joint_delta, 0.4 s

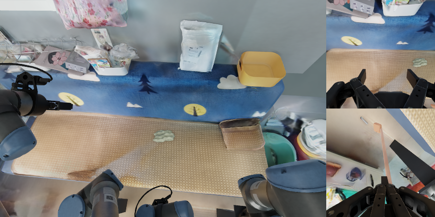R joints 15 -101 -124 -67 107 67, -42 -47 564, -19 -43 -88, 58 -77 25, 0. L joints -44 -54 -110 -85 71 41, 373 470 952, 47 1 -88, 1 -100 -1, 88. Camera 79 -2 1510, 48 8 -87, 9 -99 -5

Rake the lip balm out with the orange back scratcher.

R459732436490553609499
